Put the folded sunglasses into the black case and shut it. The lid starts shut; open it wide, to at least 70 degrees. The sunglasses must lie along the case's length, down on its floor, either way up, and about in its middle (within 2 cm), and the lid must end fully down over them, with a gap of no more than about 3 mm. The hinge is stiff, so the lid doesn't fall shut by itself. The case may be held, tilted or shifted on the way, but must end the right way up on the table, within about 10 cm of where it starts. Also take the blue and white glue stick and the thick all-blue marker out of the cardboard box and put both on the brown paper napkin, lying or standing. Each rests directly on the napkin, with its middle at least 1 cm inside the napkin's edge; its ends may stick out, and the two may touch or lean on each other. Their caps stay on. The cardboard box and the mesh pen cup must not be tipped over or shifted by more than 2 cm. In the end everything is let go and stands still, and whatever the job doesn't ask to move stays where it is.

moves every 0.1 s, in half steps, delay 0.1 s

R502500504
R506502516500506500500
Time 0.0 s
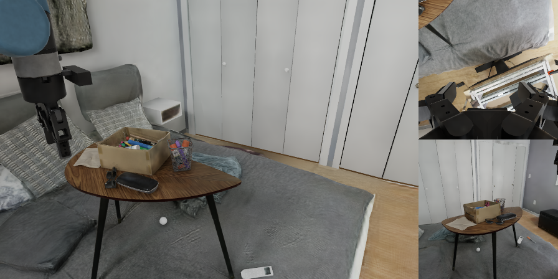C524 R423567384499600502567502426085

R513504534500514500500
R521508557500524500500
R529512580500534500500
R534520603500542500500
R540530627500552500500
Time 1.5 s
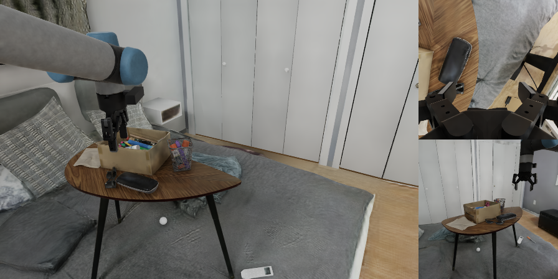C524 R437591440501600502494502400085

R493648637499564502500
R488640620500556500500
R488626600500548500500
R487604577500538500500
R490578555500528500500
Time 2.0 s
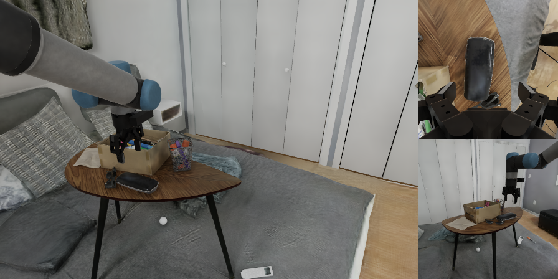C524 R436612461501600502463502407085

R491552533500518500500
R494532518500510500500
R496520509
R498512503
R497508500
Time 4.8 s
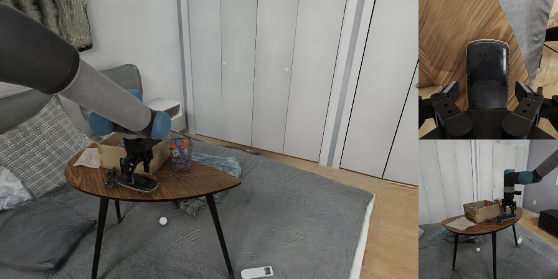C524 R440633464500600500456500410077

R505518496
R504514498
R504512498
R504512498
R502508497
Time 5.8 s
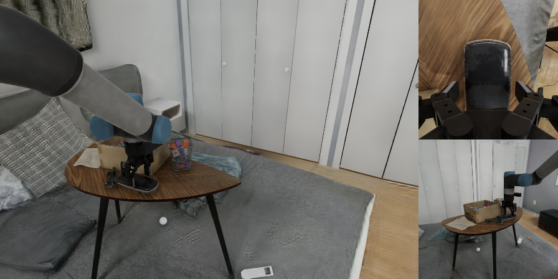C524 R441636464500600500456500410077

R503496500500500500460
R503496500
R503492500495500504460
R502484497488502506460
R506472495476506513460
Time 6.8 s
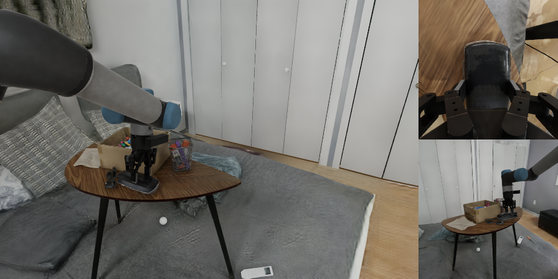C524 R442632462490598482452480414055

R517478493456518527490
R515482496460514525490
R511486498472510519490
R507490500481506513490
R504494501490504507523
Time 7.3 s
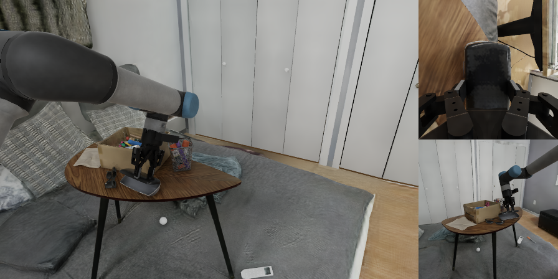C524 R445630461476590463450456426055

R502496501495502504523
R504482505499502502523
R506470509500502500523
R504450505500502500520
R498436499
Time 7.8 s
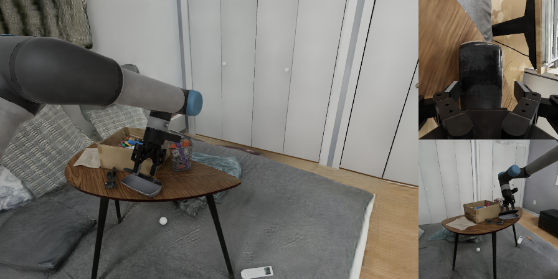C524 R445628461473588461450452428076

R497444498
R497454498
R498468499
R500478500
R499484502
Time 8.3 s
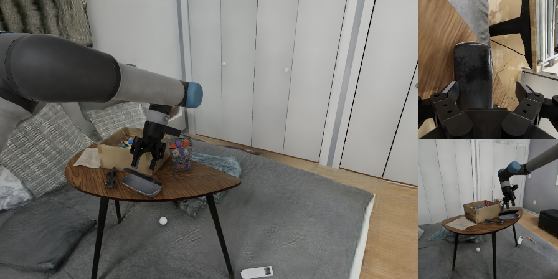C524 R445622460473587460450452428078

R500488503
R500492503
R499496502
hold
hold
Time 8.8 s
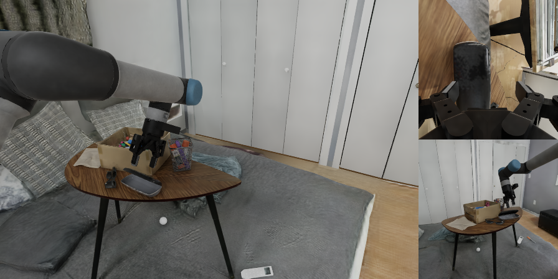C524 R445620461473588461449452428078

hold
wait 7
R498504496513500492500
R496506495524500483500
R495506494539500473492
R492504494548500468492
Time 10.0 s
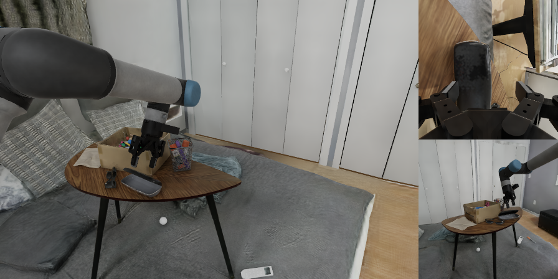C524 R445621460475590465448457426078

R492504494553500464487
R490502493554500462487
R490502493554500462487
R491500491555500461489
R491500491555500461488
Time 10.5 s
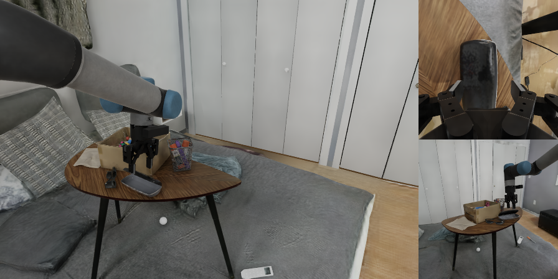C524 R443623460493599490443487419066

R491498491555500461489
R491498491557500462488
R491498491557500462489
R491498491557500462489
R491498491557500462490
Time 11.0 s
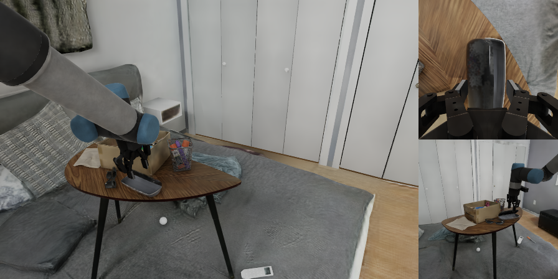C524 R442624459513597518444522420052

R493496493555500461495
R493494493555500461500
R493492493555500461500
R491494491554500462500
R493496493549500466500
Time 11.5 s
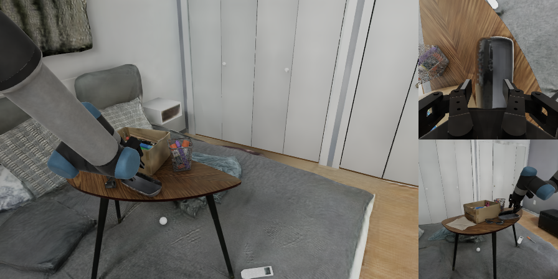C524 R441624458531583545453555431044

R493498493544500470500
R499508502532502479500
R506516509519502487500
R513524517510500493500
R517528522
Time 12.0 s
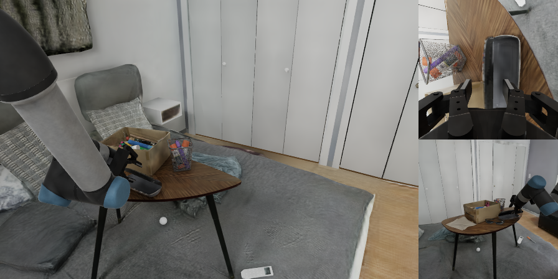C524 R440624458542567561461574445044

R516522519
R514516515
R510508510501500498460
R508504506500502500460
R507498507495502504460
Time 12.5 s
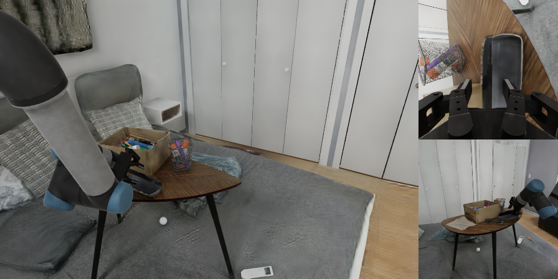C524 R441627460542566562462575446044

R509496509490502507490
R511492513477500515469
R514486515469500522485
R516482519461500527485
R516480519456500530485
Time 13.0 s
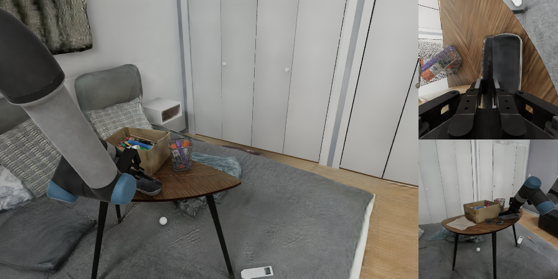C524 R442627461539573556458568440015

R518480520454500533490
R518478520451502534490
R519478521451502534490
R518480523451502534490
R518480520455500532490
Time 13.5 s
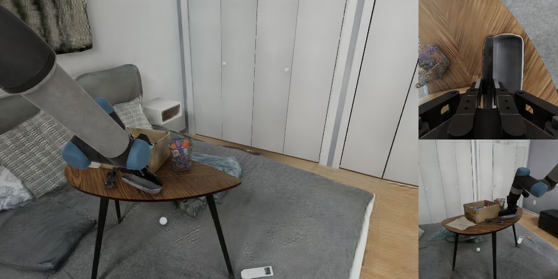C524 R445626465525590536449543426015

R516482519460500528490
R512486514472500522490
R509492509482500514490
R507496505490500507514
R506498502495500504514
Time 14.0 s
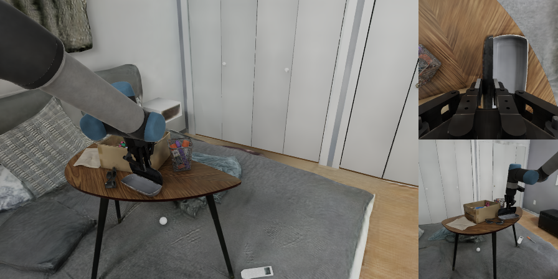C524 R446624467512598518444522420015

R503478500497500500514
R502456497500500500514
R483434500498510503508
R463418503497518505500
R440412511495528507500
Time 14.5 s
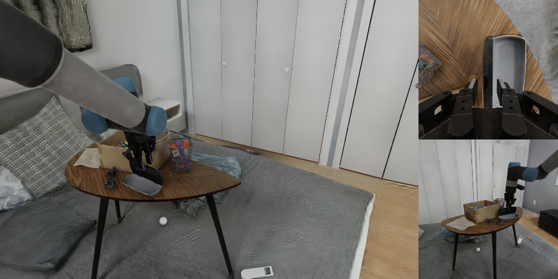C524 R446620467511598516443519420028

R421412515494534508500
R434430514497528505500
R451450510498520503500
R471468506499512502500
R485480504500506500500
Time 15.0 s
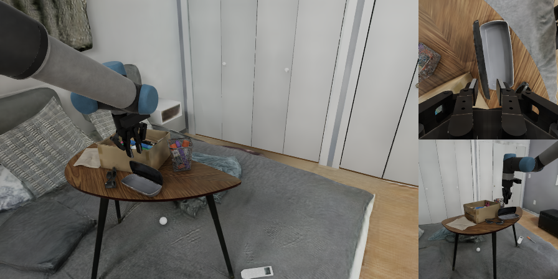C524 R437610469509599512432515428027

R492486501
R496488502
R497490500
R499492502
R500496500
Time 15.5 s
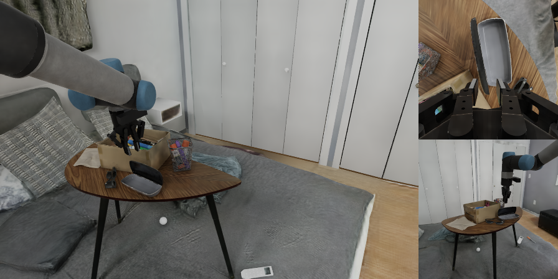C524 R436608469510599511431515430027

hold
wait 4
R496506502499504502500
R483516507498512503500
R461530517497524508500
R438546525493538513500
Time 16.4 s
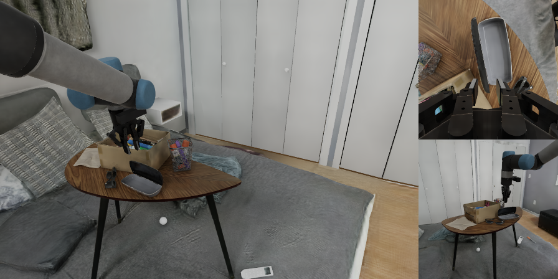C524 R435608469510599512429515431027

R416562531491550516500
R400572534487558518500
R392578534486562517500
R392578531485562514500
R404570525486554512500
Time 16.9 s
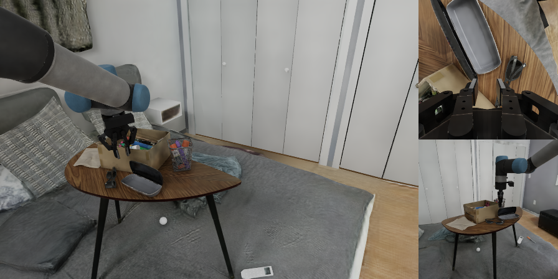C524 R423616474504600506414507450027

R424558517489542509500
R449542510491528506500
R469528505493518503500
R483518503496510502500
R492512501
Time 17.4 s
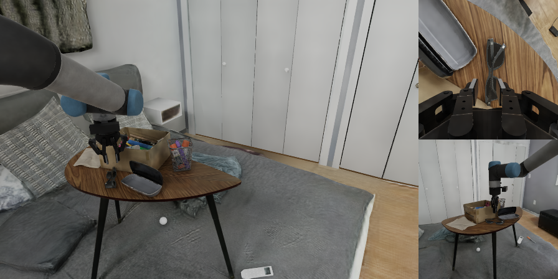C524 R413622476501600500405501469027

R494510501
R496510499
R496508499
R497506500
hold
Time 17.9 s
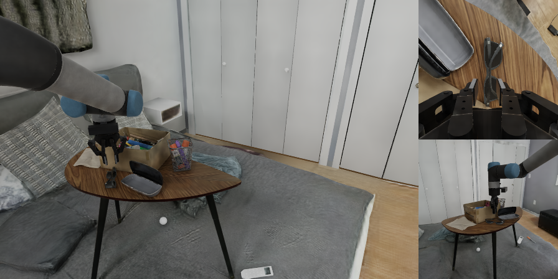C524 R412624476500600500404500471027

hold
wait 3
R500510500
R498520499
R498532499
R497540498500502500500
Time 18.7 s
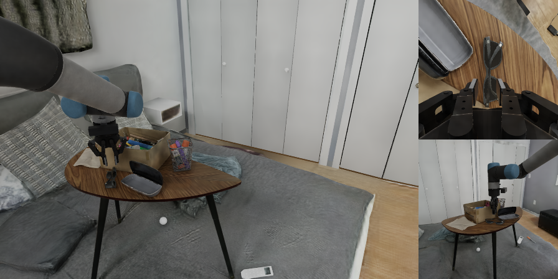C524 R412625477500600499404500471027

R497544498
R497546498
R497544498
R498542499
R498536499
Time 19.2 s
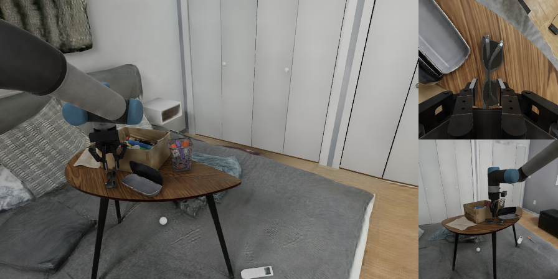C524 R412631477500600500404500471027

R500532497
R500526497
R500524497
R500520497
R500516497
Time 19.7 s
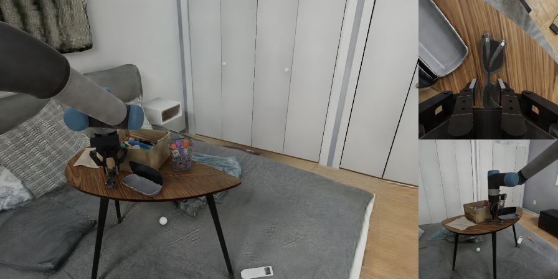C524 R412635477500600500404500471027

R500514497
R500512497
R500510497
R500508497
R500506497500502500473
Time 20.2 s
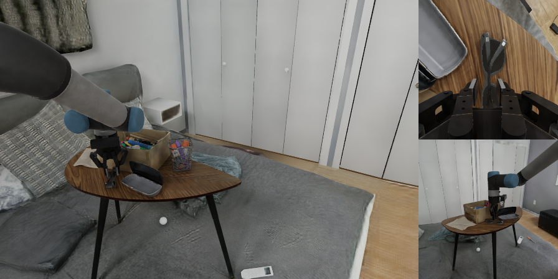C524 R412636477500600500404500471027

R500506497500502500473
R500504497500502500473
R500504497
R500486497500500500486
R500470497500500500493
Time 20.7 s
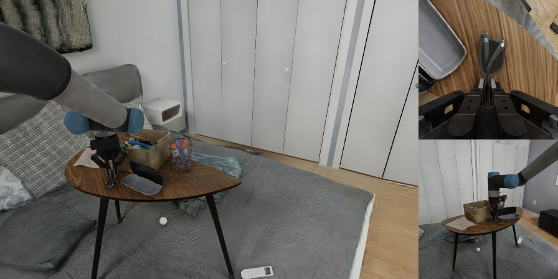C524 R412637477500600500404500472007

R504458483502494497493
R508446471505486493493
R509452474505488493494
R508462479505490493494
R505474489503494495494
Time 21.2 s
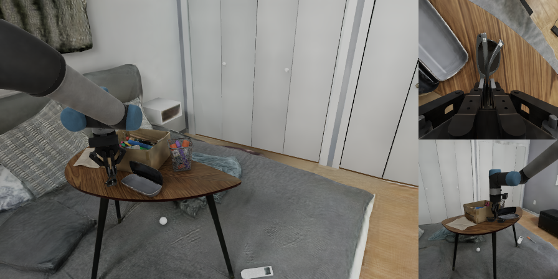C524 R412633474502600500405502469007

R503480495
R503484500
R502486501
R502488501
R502490501
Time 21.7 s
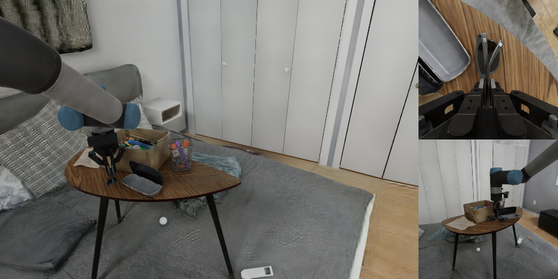C524 R413631473503600501406504467007

R500494503
R499498502
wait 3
R511500495501496498494
R520498490502490497494
R529496484506484492494
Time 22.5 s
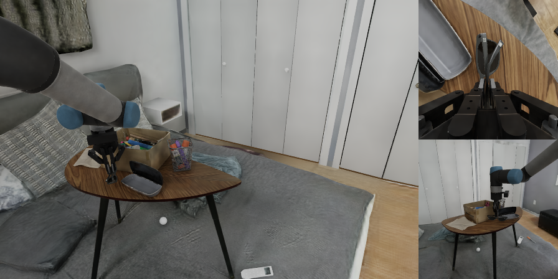C524 R413630473504600502406504466006

R537494480508478489494
R541494477510474485494
R543492477512472484494
R545492475512472484494
R545492475512470484494
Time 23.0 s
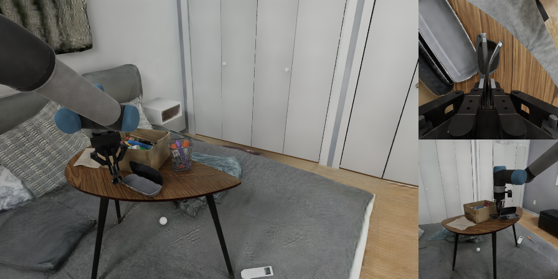C524 R417629470509599507411511456006

R545492475512470484494
R545492475513470482494
R545492475513470482494
R543492474513472482494
R534494480509478487494
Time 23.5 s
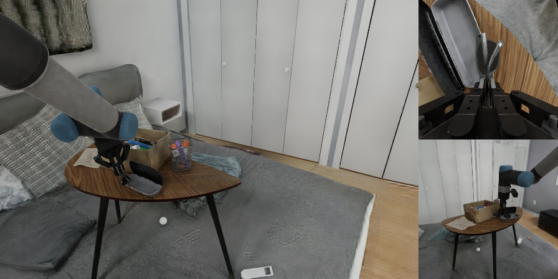C524 R423627467516597516420522444006

R534494480508480489494
R533496482508480489494
R529496484507482490494
R529496484507482490494
R528496485507484490494
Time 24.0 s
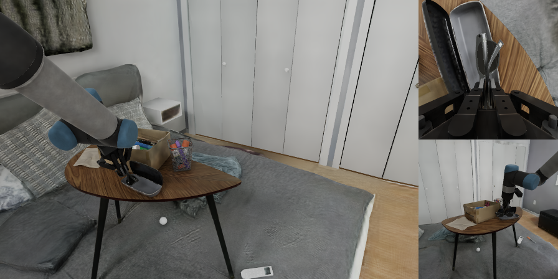C524 R428626464520595522429530436006

R526496484507484490494
R525496486507486490494
R524498487506486492494
R521498488506488492494
R521498488505488493494
